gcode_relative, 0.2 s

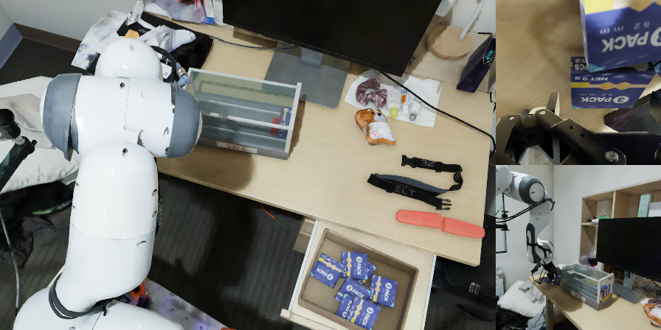R 544 306 35, 44 -14 -89, 57 81 15, 88. Camera 49 -212 1122, 39 17 -90, 40 -92 0

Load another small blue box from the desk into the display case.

G91 G1 X-0.2 Y0.0 Z-0.3
